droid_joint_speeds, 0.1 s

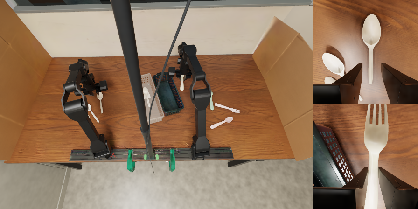R joints 8 132 124 -81 0 13, 449 -190 109, 3 -1 -100, -9 -100 0, 11. L joints 17 111 86 -64 0 3, 350 357 89, 2 0 -100, 24 -97 0, 25. Camera -171 -39 915, 48 1 -88, 1 -100 -1

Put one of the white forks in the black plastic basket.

[0.67, -0.19, -0.14, -0.14, -0.01, -0.28, 1.00, 0.00, 0.00, 0.00, 0.00, 0.00, 0.00, 0.71]
